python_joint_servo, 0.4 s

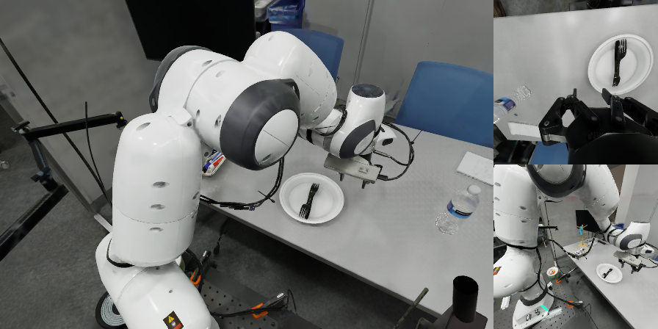R joints -18 23 -2 -117 -1 147 -15, 591 -206 151, 10 -5 -99, 5 100 -5, 64. Camera -69 -267 866, 58 40 -71, 50 -86 -8
arm.servo_j([-0.306, 0.396, -0.028, -2.051, -0.023, 2.566, -0.261])
arm.gripper.move(0.064)

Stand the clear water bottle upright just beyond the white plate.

arm.servo_j([-0.347, 0.351, -0.077, -2.084, 0.025, 2.695, -0.185])
arm.gripper.move(0.065)
